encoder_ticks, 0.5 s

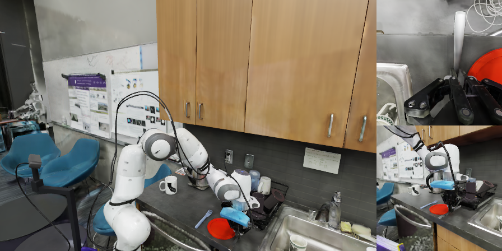R joints -29 11 -25 -131 6 141 -39, 302 -432 40, -2 -1 -100, 35 94 -1, 12. Camera -590 -442 794, 93 29 -22, 29 -96 0
1715,2169,1758,557,2120,3650,1607,12

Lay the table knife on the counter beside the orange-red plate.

1699,2232,1781,590,2183,3678,1561,0
